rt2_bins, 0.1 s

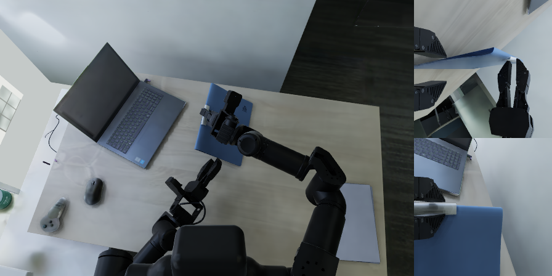R 616 -1 131, 61 32 -72, -15 -85 -51, 19. L 417 -30 84, 83 -52 -22, -16 -59 79, 39. Camera 74 -16 1228, 37 1 -93, -1 -100 -2

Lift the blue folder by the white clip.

0 130 126 131 132 127 127 255 129 126 128 130 128 127 163
